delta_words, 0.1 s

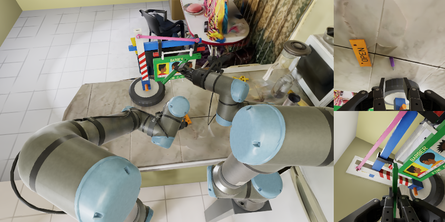R 33 617 647, -69 25 67, 46 88 14, 9. L -19 820 543, -17 87 46, -93 1 -36, 40. Camera 945, -2 83 56, 100 3 0

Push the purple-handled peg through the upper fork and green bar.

R right 0 close 9 L down 47 away 16 ccw 7 tipleft 1 close 1
